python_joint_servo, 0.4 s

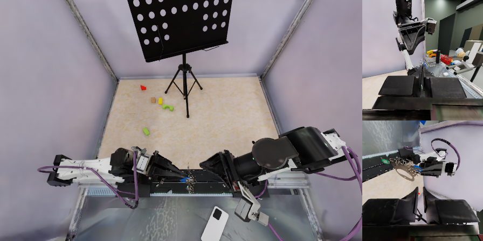R joints 103 62 96 -67 0 -79, -23 -38 410, -22 82 -53, 8 55 83, 14. L joints -85 33 26 32 22 -7, -38 28 367, -29 -87 40, -95 30 -5, 2. Camera -111 19 860, 48 3 -87, 0 -100 -4
right.servo_j([1.805, 1.077, 1.677, -1.163, -0.007, -1.376])
right.gripper.move(0.014)
left.servo_j([-1.492, 0.584, 0.462, 0.559, 0.380, -0.118])
left.gripper.move(0.002)

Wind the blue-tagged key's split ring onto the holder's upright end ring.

right.servo_j([1.480, 1.070, 1.581, -1.026, -0.683, -1.517])
right.gripper.move(0.013)
left.servo_j([-1.364, 0.675, 0.482, 0.777, 0.642, -0.325])
left.gripper.move(0.000)
